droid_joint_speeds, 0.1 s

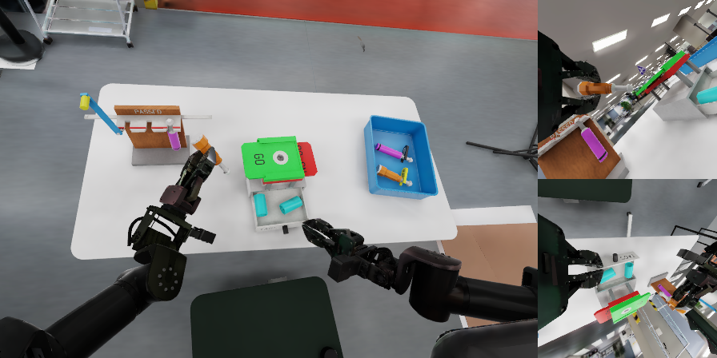R joints -10 -56 66 -128 9 37 -8, 340 -77 72, 65 47 -60, 75 -23 62, 5. L joints -32 56 -80 -93 -71 41 26, 531 182 209, 85 -51 9, 41 55 -73, 26. Camera 176 188 850, 37 -21 -91, -16 -97 16

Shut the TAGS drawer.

[-0.10, 0.21, 0.43, 0.02, 0.71, 0.50, 0.05, 0.94, 0.08, 0.19, 0.20, 0.07, 0.90, -0.59, 0.60, 1.00]
